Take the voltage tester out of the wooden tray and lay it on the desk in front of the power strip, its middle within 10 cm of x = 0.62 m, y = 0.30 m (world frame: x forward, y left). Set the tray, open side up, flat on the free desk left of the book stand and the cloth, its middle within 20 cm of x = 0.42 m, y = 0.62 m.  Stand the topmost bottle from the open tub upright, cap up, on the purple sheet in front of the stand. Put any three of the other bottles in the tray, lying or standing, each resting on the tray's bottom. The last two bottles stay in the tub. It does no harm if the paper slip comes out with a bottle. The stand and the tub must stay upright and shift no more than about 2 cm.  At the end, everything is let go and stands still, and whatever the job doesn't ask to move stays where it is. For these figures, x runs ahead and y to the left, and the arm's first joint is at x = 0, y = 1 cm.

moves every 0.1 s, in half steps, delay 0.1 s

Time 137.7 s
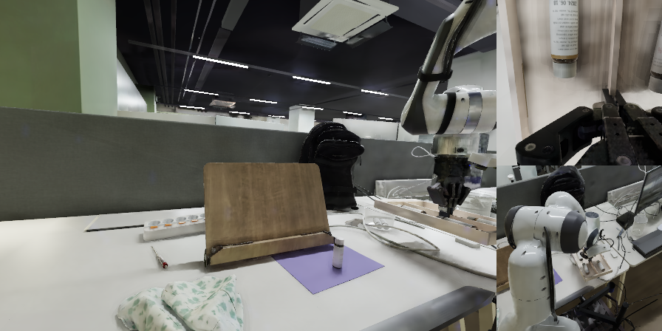C505 R642543383500600498403500477005e594403307

R397478454
R396478455
R398478458504498502496
R398478458
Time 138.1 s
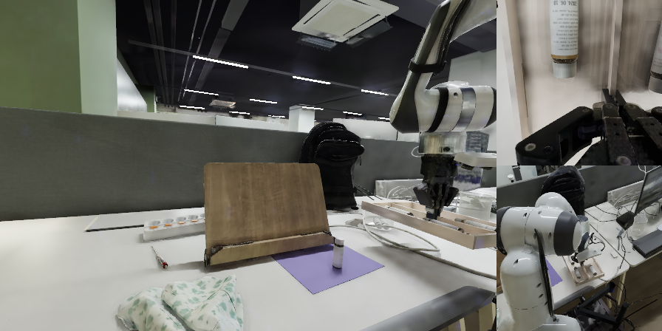C505 R628543378501600498403500476005e589399302

R400478457
R401478458503498500496
R400478457
R400478457
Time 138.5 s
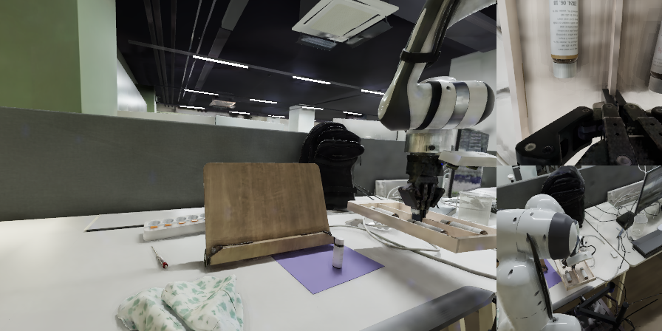C505 R614543373500600498403500475005e585396296

R404478459503498500496
R405480457
R405480457
R408480457
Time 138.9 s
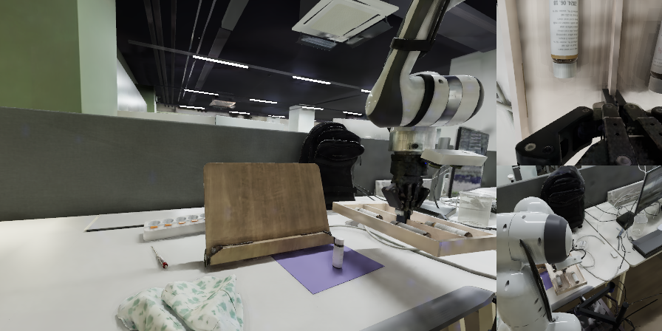C505 R600542368500600497403500474005e581394290

R407480456504498502496
R407480456
R408480457
R408480457506498500496
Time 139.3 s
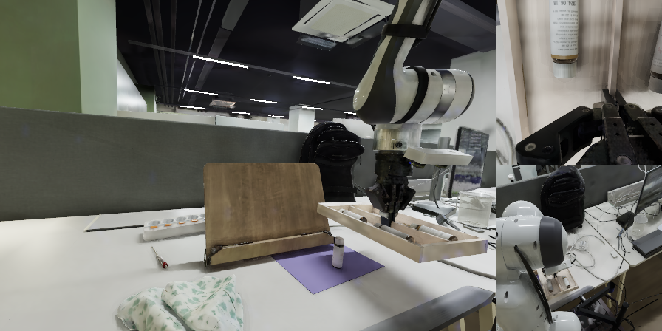C505 R586542363500600497404499473005e578392285

R407480456
R408482457
R407482456
R408482457
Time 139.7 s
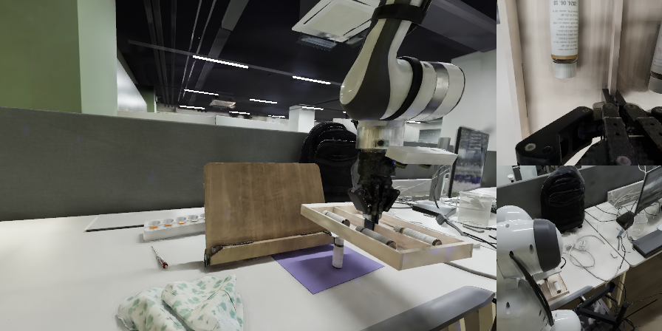C505 R573542357501600498404500471005e576391280

R408482457503500503496
R408482457
R407484459
R410484459
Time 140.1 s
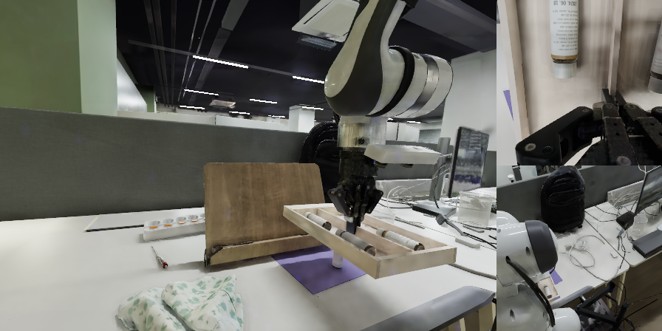C505 R561542352501600498404500470005e574391276

R408486460
R408488460503502503496
R408488460
R408490460503500503496
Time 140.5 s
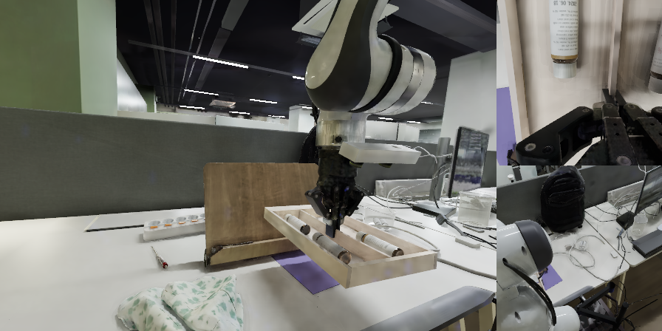C505 R545542346501600498405500470005e571391273

R407492462
R408492463
R406494464
R403496467501502502496
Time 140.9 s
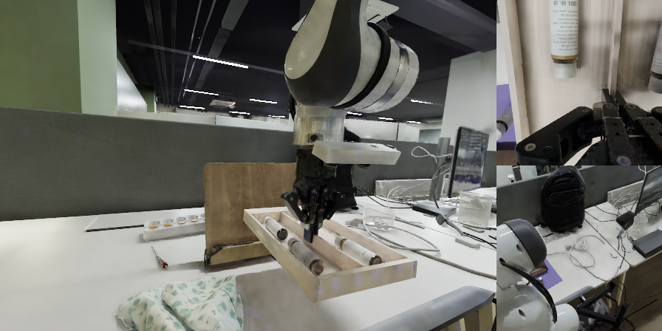C505 R533542340501600499405500469005e569391272

R402498471
R397502472
R396506473498500501496
R396508473
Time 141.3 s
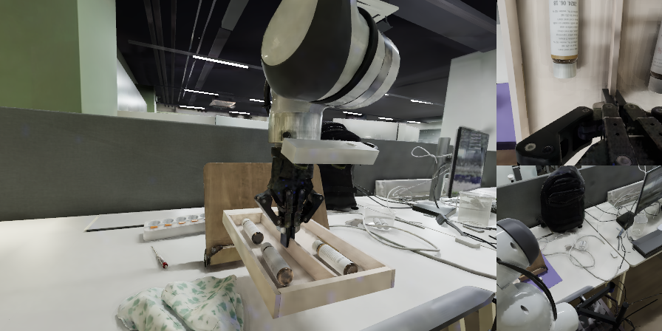C505 R520542335501600500405501469005e567391272

R394510475
R394510475497498503496
R394510475
R393510473
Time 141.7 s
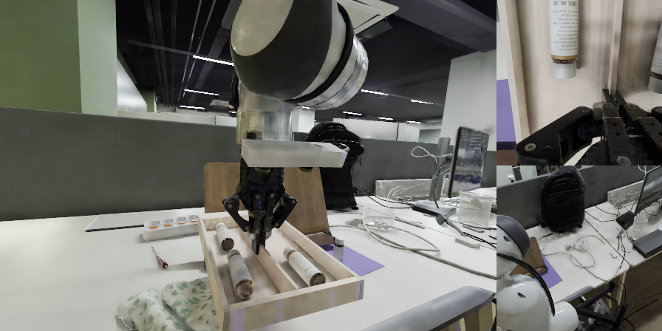C505 R506543330501600501405501468005e563392276

R392512472
R392512472
R392512472497498500496
R392510472
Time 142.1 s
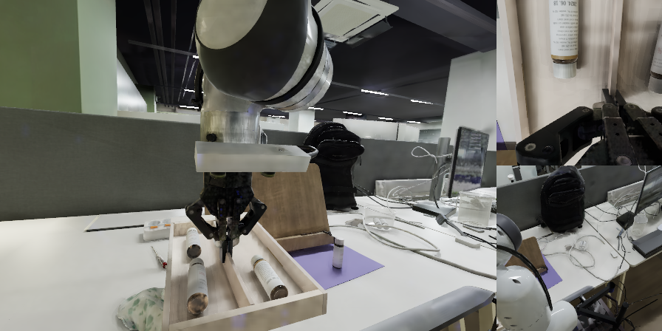C505 R493544325500600501406500467005e559394281

R393510470
R393510470
R396510471
R397510472495500497496
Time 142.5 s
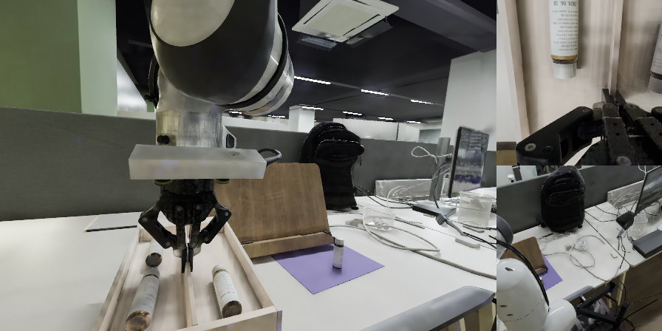C505 R478546320499600501406499466005e553397287

R397510475
R398512479497498497496
R399514481
R399518484
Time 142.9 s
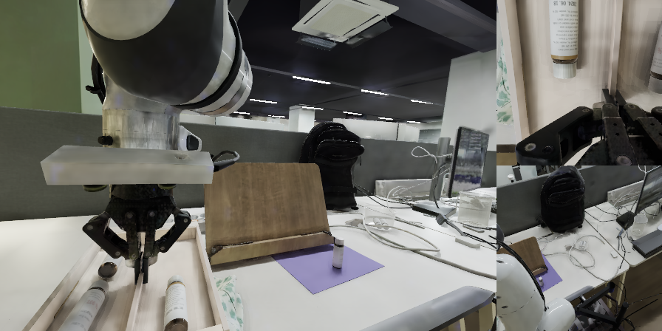C505 R464547315498600500406498465005e546401292

R398520485
R399522487
R396524489
R394526490498500494496
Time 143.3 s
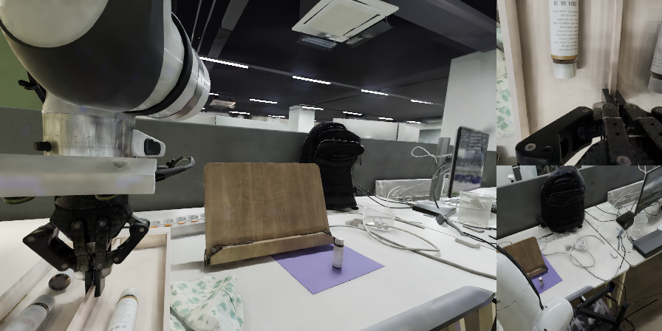C505 R451549311498600500407498464005e538406295

R396526492
R395530495
R394532496499500496496
R395534498
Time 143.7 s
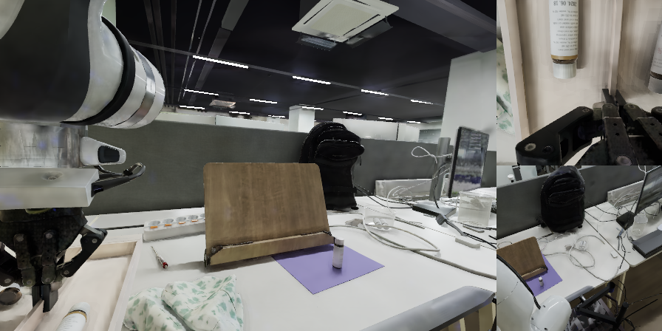C505 R437553308498600500407498463005e529414297

R395536498499498496496
R394536499
R395536500
R395538500
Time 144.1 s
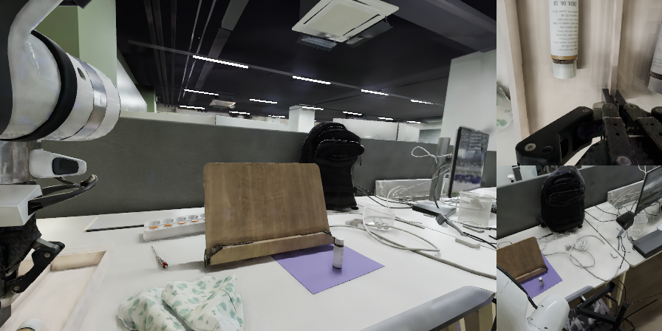C505 R423557307498600499408498462005e521423298

R401540501
R425534504500500497496
R438534508
R451536510500502500496
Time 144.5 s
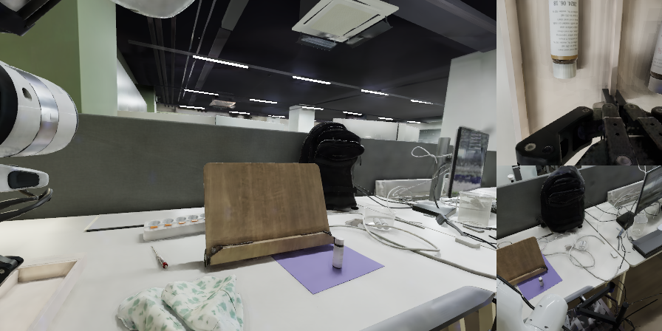C505 R411562305498600499408498461005e513433298

R465524511
R472526511
R477526510
R481522508
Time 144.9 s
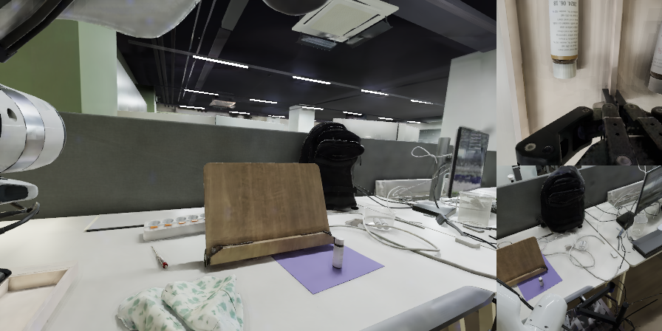C505 R407567305497600499408497462005e510439298

R484522509
R488520508
R490520506502500499496
R491518508
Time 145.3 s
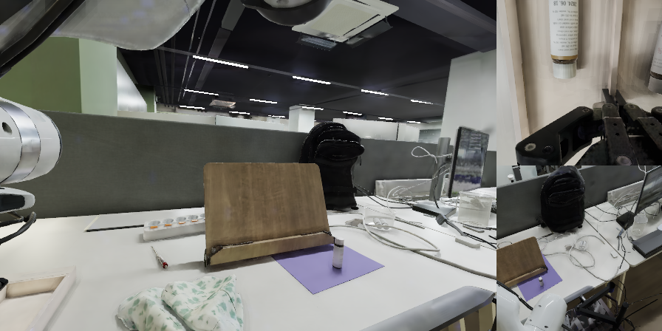C505 R406570306498600499408497462005e508442297

R497512505500500497496
R501506504499502496496
R504504505
R504504505
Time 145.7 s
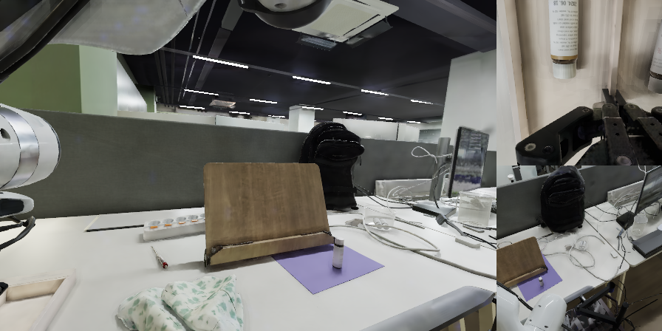C505 R406571306498600500408498461005e508443297

R504504505
R504504505
R504504505
R503504503
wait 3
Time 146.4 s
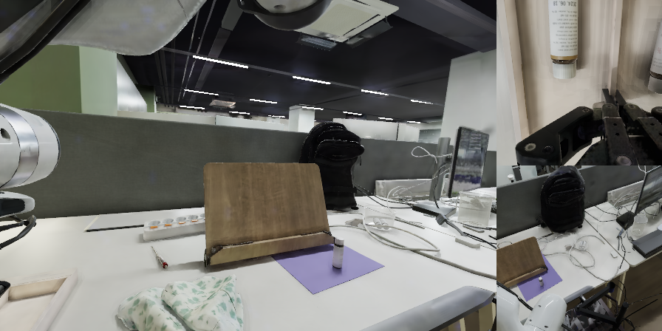C505 R406572306499600500408499461005e508443297

hold
hold
hold
hold
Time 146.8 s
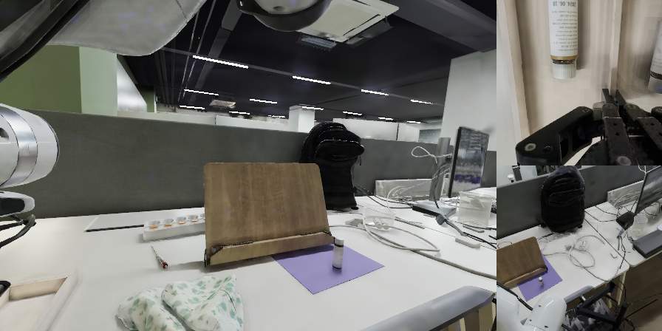C505 R406572306500600500408500462005e508444297

hold
hold
hold
R500502497500498500516
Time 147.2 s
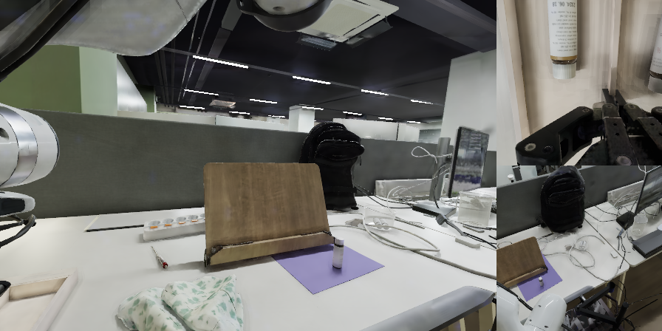C505 R406572306500600500407500462005e508444297

R500502497500498500516
R500502497500498500515
R498498501500498500505
R497492503
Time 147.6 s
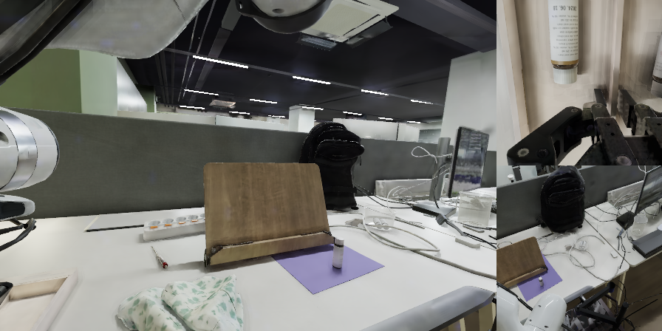C505 R407573306501600499407500462021e507444297

R497494503
R497494503
R498494501
R498494501
R501496502
hold
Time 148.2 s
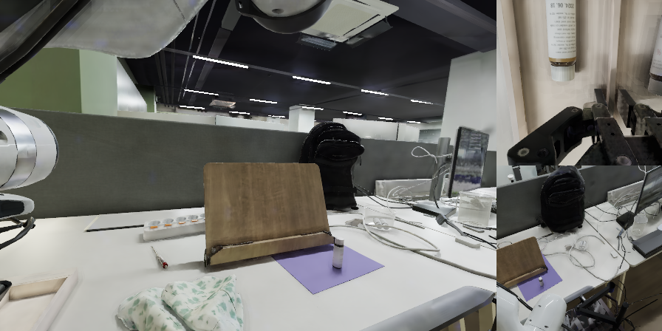C505 R406572306500600499407500462020e507444297

R511478498499500496500
R520458496499500493500
R519440497499500493500
R515424495
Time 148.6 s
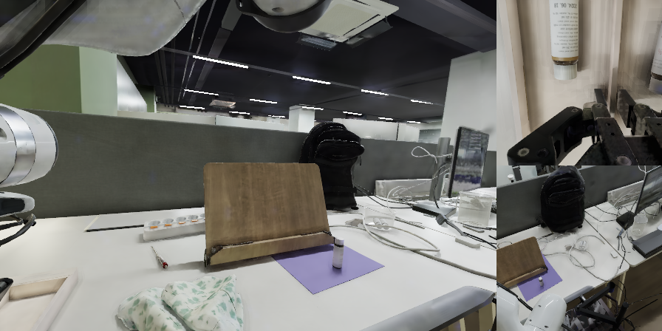C505 R407571306502600499408501462020e508444297

R515410493
R519402492
R522398492
R528396492
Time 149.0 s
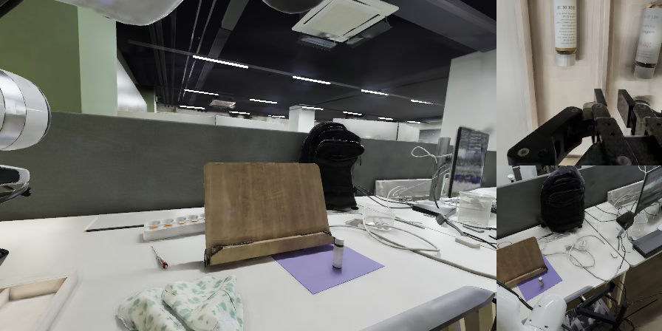C505 R406560307502600499408502462020e510438296

R519398494498500501500
R509402498500500506500
R511432498
R519460497
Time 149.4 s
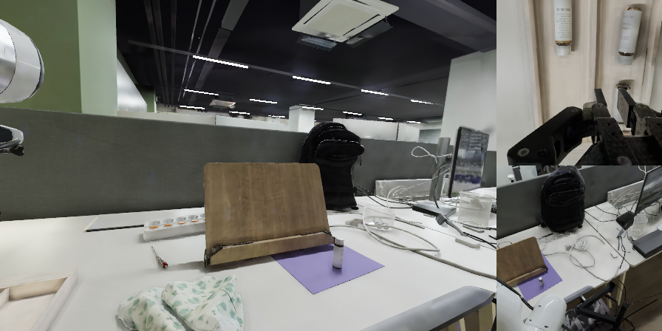C505 R403545306500600500407500462020e512431294

R526484496
R527496495
R524498498
R516498497
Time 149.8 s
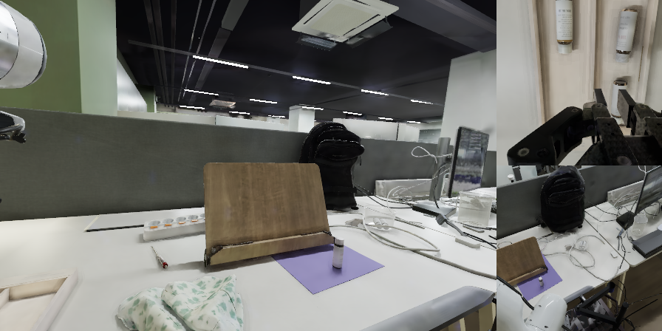C505 R405542306500600500407500462020e514429294

R507496499
hold
R496498498
R494502500
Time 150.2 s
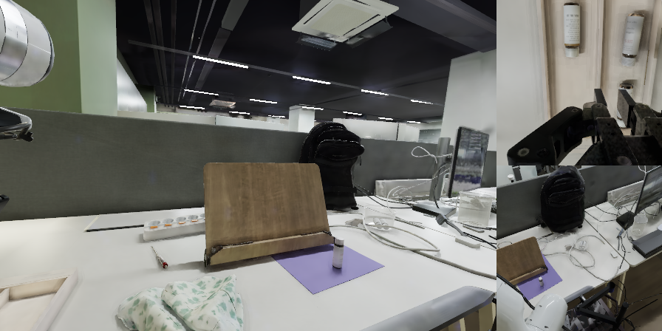C505 R407542306501600499408500462020e516427295

R493502501
R496502501
R496502501
R496502501
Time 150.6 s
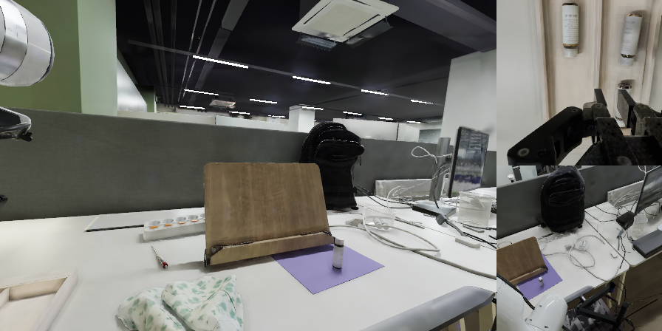C505 R407542306500600499408500462020e516427295

R496502501
R496502501
R496502501
R496502501
R496502501
R496502501
R496502501
R496502501
R496502501
R496502501
R496502501
R496502501
R498504501
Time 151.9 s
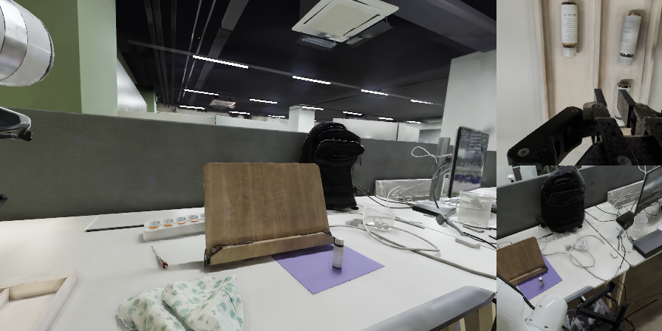C505 R406541306500600499408499462020e516427295

done
